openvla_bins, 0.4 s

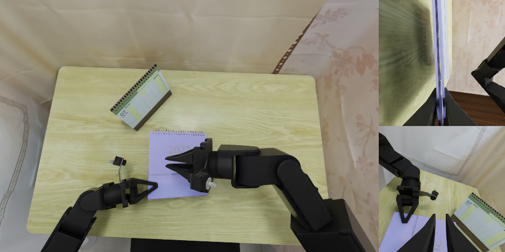R -41 82 425, -96 1 29, -4 -99 -11, 14. L -108 181 568, 94 -12 31, 29 -17 -94, 9. Camera 671, 0 -22 -98

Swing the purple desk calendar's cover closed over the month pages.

128 129 127 128 128 128 38 129 127 127 130 130 129 191
